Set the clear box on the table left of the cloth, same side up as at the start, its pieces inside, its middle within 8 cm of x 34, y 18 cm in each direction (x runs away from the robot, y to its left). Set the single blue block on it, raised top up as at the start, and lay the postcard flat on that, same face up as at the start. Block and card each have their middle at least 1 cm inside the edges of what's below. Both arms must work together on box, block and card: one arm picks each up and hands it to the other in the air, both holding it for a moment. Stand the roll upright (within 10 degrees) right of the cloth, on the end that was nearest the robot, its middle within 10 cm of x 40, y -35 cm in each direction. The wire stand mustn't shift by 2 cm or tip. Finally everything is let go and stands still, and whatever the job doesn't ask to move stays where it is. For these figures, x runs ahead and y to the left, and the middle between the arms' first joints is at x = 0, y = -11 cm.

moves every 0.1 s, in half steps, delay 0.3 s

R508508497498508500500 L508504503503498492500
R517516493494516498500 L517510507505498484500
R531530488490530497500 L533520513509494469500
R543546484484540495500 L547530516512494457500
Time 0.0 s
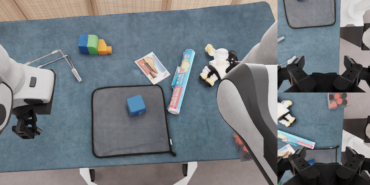C567 R561643301498600500505500400085e567557183 L437643293498600497501497400085e442557177

R560566477479552492500 L563542519515492443500
R571580472473562490500 L574550522518492433500
R583594467469574487500 L586558527522490422500
R593602465465584487500 L594564532523488414500
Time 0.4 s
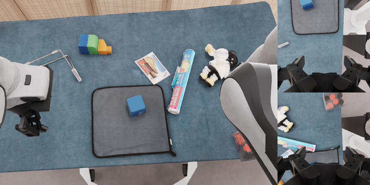C567 R565646300498600497488497401085e565556185 L442645296516599503506503400085e439557177

R599610464463590485500 L592564532523488416500
R603614464461594485500 L586564531520488421500
R603614466461592485500 L572560528515490435500
R601612468463592487500 L562554525512492447500
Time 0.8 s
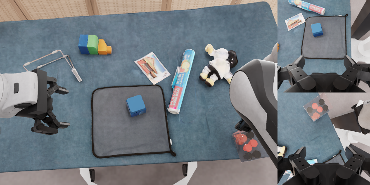C567 R577658295498598483450484415085e563553195 L456651301555581519515512402085e429557179

R594602474465584487500 L544544522509494461500
R588592479467578489500 L532538521506496470500e487478587
R578576484471566490500 L521530516503498482500e502480570
R567566487475556490500 L513524513503498488500
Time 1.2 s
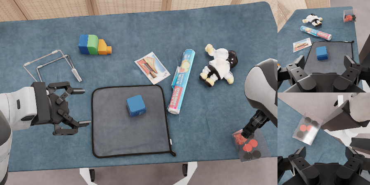C567 R591673288492595469417476450085e564549211 L466656304578556529525514404085e418556187

R555552492481544492500 L507516511
R545542494485534493500 L503512510
R533530495488522495500 L503510508
R524522496490516495500 L503508508
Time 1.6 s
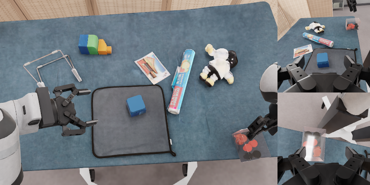C567 R600683285483591461405475481085e569549225 L469659305581549532529514405085e416555193

R518514499494510496500 L503510506
R514510499494506496500 L503510506
R512508499496504498500 L502510504
R512508499 L500508504
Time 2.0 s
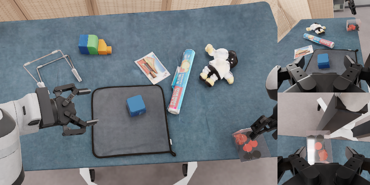C567 R603685285481589459403475491085e572550230 L469659306582548532529514405085e416555195

R510510497
R510510497
R510510497
R508508499 L500496498
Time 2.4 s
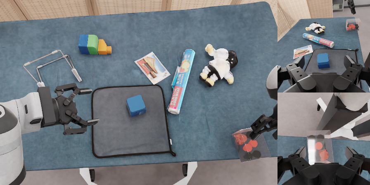C567 R603685285481589460403476492085e573550231 L469661307582549531528514405085e417554198

R506504500 L500496496
R504502502 L502496496
L502496496
L502496496
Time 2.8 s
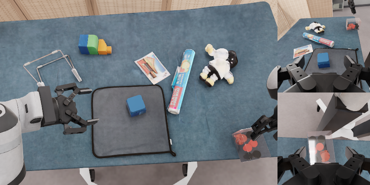C567 R604687285481589458403476494085e573550232 L469661307582549531528513405085e417553198

L502496496
L502496496
L502496496
L502496496
L502496496
L502496496
L502496496
L500496498
L500496498
hold
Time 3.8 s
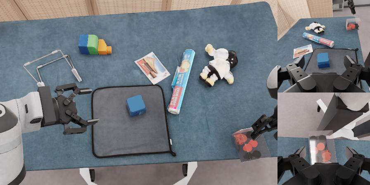C567 R605687285481589458403476494085e574550233 L469661307582548531528513405085e417554198

hold
hold
L496502502
L496502502
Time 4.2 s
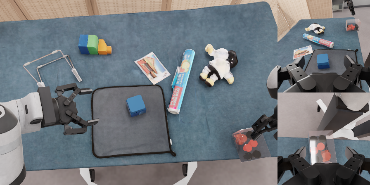C567 R605687285481589458403476494085e574550233 L470660306582548531528514405085e417554197

R503516492 L496502502
R507532489 L496502502
R512552481
R516566475
R512572471
R506572470
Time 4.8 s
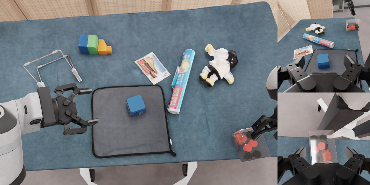C567 R605689285482590459403477493085e574550234 L469660306582548531528514405085e417554197

R488560473
R472548474
R464534479
R459524483
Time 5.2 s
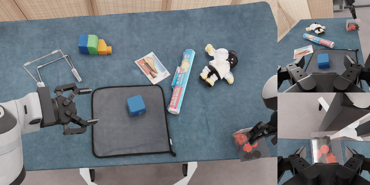C567 R606697281482590459403478494085e576551237 L469660307582548531528514405085e417554197

R467526487501494490500
R475532488504492480500
R487534485505486464500
R495532482508482456500
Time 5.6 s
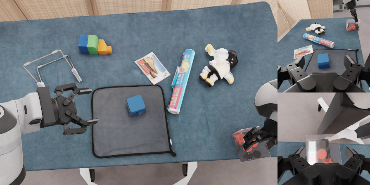C567 R602701279483589458403478492085e576552238 L469660307582548531528514405085e417554197

R495520486507486468500
R491508489505494484500
R495496492502498494460
R498492494502500498460
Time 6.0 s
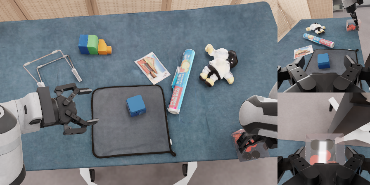C567 R603706278505592460401498484085e575552239 L469660307582548531528514405085e417554197

R498492494502500498460
R498494494502500498460
R498494494502500498460
R498494496500500498460
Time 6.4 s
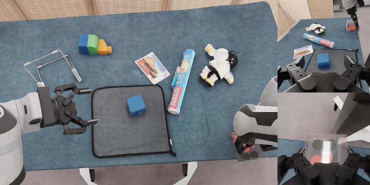C567 R602707277507592461402500483074e575552238 L469660307582548531528514405085e417554197

R500496498
hold
hold
hold
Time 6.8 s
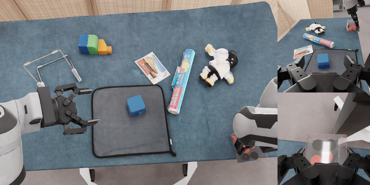C567 R602706277507592461402501483074e574551237 L469660306582548531528514405085e417554197

R498480500
R496458502
R465438511500486502490
R436422521500474502490
R387424535500456504490
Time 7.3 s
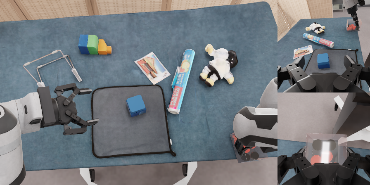C567 R602705277508592461402501483074e573551235 L469660306582548531528514405085e417554197

R350434542500444506490
R330444546500434506490
R324452546498430506490
R326456546495430508490
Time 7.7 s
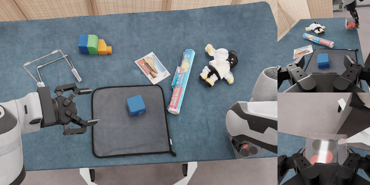C567 R592695282516592464406503466074e567549226 L469660306582548531528514405085e417554197

R327456550493430507490
R329454556493430509490
R326452562491430509490
R322454562489430509490
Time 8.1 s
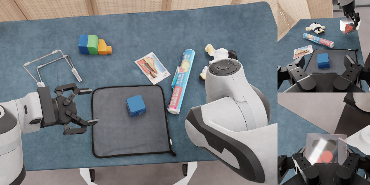C567 R567689289530592473424506435074e561549219 L469660306582548531528514405085e417554197

R318458561487430507490
R314466561485430507490
R312474563484430505490
R324480564484434503490
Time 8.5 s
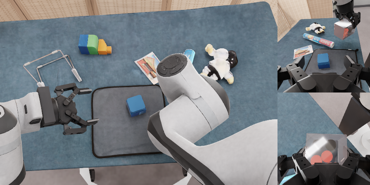C567 R543680297537592488452508413074e558549218 L469660307582548531528514405085e417554197

R334486563482436501490
R359492555482446501490
R380498548482454501490
R411506537484466501490
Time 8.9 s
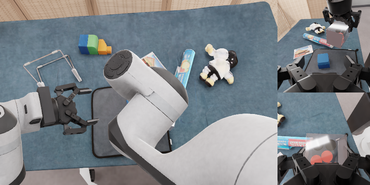C567 R519673305540592501483508402074e555550223 L469660307582548531528514405085e417554197

R433510529484476501490
R456514518486484501490
R469514512486490501490
R477516508488492501490
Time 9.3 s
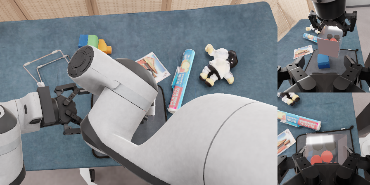C567 R505670310539592506501506400074e553551230 L469660307582548531528514405085e417554197

R479514506488494499490
R479516506488494499490
R480516504488494501490
R479516506490496501490
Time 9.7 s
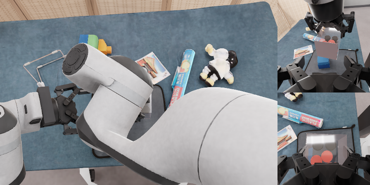C567 R504670311539592506503506400074e552551233 L469660307582548531528514405085e417554197

R484516503492498501490
R492512499494500500490
R496508498
hold
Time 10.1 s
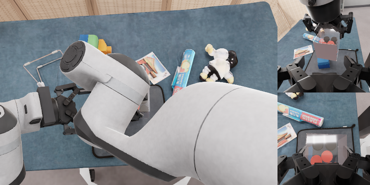C567 R502671311539592504506502400074e551552235 L469660307582548531528514405085e417554197

R502496498
R504492498
R504492498
R504494498
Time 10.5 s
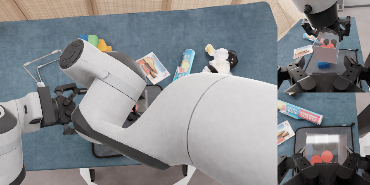C567 R501673311539592502506500400074e550552238 L469660306582548531528514405085e417554197

R504494496
R504494496
R504494496
R504494496
R504496496
R504498496
R504500496
R504504496
R504504496
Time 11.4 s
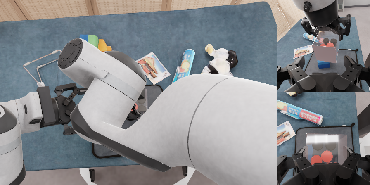C567 R501671312539592503506501400074e551552238 L469660307582548531528514405085e417554197

R502504498
hold
hold
hold
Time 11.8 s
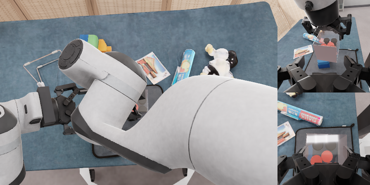C567 R502672311540592503506500400074e551552237 L469660307582548531528514405085e417554197

hold
L518506501500502500500
L534512503500504500500
L550518504500506500500
L563522509500506500500
L563528515
L557532519
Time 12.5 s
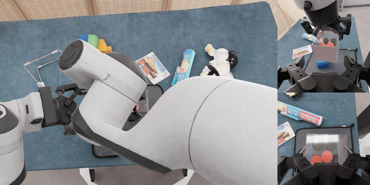C567 R502672311540592503506500400074e551552237 L472661306582548529526513404085e418553199

L541530533
L530526547
L520518554
L514514555
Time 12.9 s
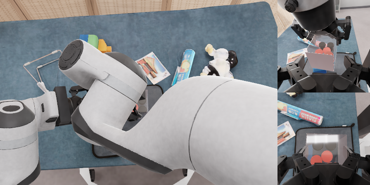C567 R502672311539592503506501400074e551552237 L480664307584548526524512404085e420552207

L525518542498508500500
L534522529492518499500
L535524515484532499500
R496502496 L532526507478542500500
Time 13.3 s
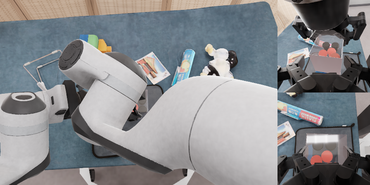C567 R502672311539592503506501400074e551552237 L483666312583550525522511403085e427550216

R496500496 L518522495480532502500
R496500496 L507518489488518503500
R496500496 L501510490496506502460
R496500496 L501498490500502500460
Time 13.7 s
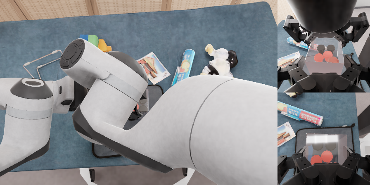C567 R502672312539592503505501400074e551552237 L488668312587549505505502400085e434550225

L500488494500500498460
L500488494500498496460
L500488494500498496460
L500488494500498496460
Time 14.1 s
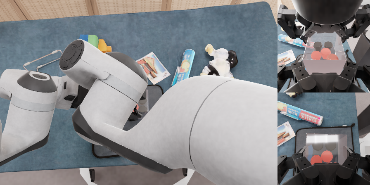C567 R502672311539592503506501400074e551552237 L488671311586552501501500400074e438551230

L500488494
L500488494
L500486496
L502486496
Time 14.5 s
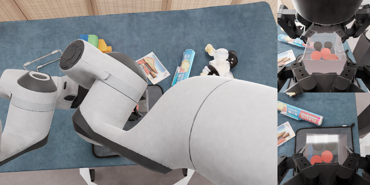C567 R502672311539592503506501400074e551552237 L488671311586552501501500400074e438551230

L504486498
L504488498
R504500502 L506488500
R504502504 L506490500
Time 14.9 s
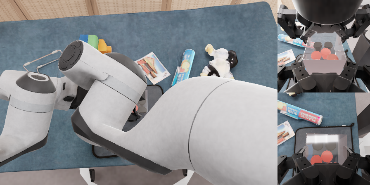C567 R501672311539592503506501400074e551552237 L488671311586551501502500400074e437551230

R502504504498500502514 L506492500
R502506504498500502511 L504494500
R502506502498500502511 L504494500
R502506502498500502506 L504496500
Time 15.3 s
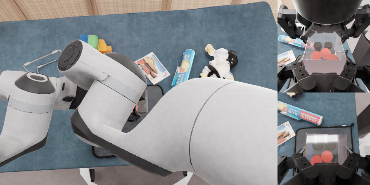C567 R501671311539592503506501400074e551552236 L488671311586551502502500400074e436550229

R502506502 L500504502
R502506502 L496510502
R502506502 L496514504
R500504502 L496514504
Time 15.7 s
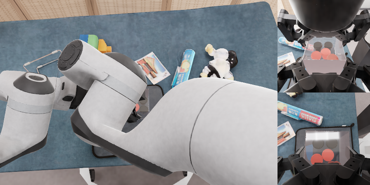C567 R502671311539592503506501400085e551552236 L489668310587549502503500400074e435550227

R500504502 L496512506
L496512504
L496512504
R502482500 L478518500
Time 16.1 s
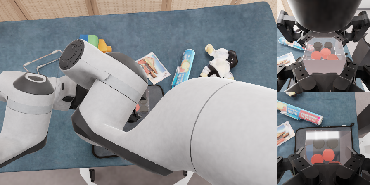C567 R502671311539592503506501400085e551552236 L489668310587549502503499400074e435550227

R506462500 L460526495
R509458509500494506500 L429536488
R512452519499490514500 L401544482
R507498537498480528500 L374550474
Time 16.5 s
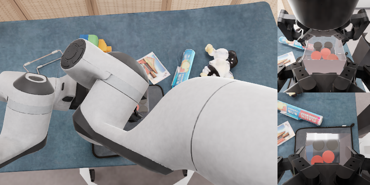C567 R502672311538592502506500400085e551552236 L488670310587550503503500400074e435550228

R506548553497472540500 L354558466500502500490
R511584561497470542500 L343568455
R515604559495472540500 L341572455
R505598543493476534500 L342570463
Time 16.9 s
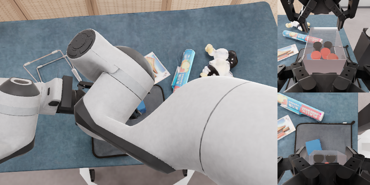C567 R499671314525597502515498401085e552552236 L472675309586550506506501400074e436551232

R488588529494478528500 L342570471496504502490e517556634
R480562518494484520500 L344570473496504502490e505566639
R481540510495488514500 L346570473494504502490
R484518505497494508500 L368564475494506500490
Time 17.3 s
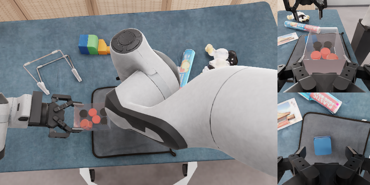C567 R503685323506600502528501404085e554553242 L449684302586550507507503400074e437555243

R486504503 L386560477494506498490
R488498501 L419558483494508498490
R488498501 L445556487494508496490
R488498499 L471556492496508496490
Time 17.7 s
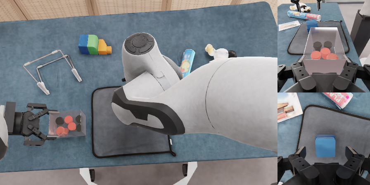C567 R502691324500600501532501405085e554555248 L428693299585551509509503400074e436563258

R488498499 L486554497496508496490
R490498499 L494544502498506496490
R490498499 L498534506e483534531
R494498502 L497520510e484524521
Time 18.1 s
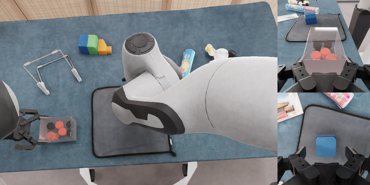C567 R502691324500600501532501405085e554555248 L421701296585552506507501400074e433571268

L495510510
L493504509
L493502509
L495502510
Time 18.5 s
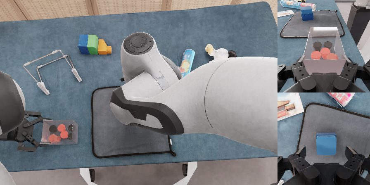C567 R500690325499600501533501405085e554555248 L421705296586552503504499400074e432574272

L497502510
L497502508
L500502504
hold
